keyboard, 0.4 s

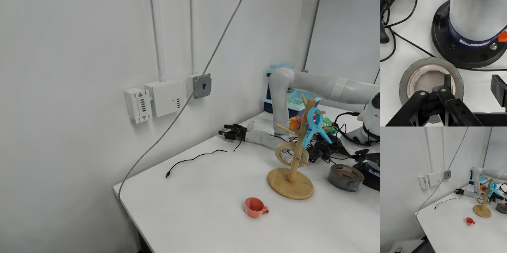R 608 444 514, 43 85 30, 59 -1 -80, 53. Camera 547, -2 45 89, 100 4 0

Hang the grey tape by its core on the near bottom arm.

> x1
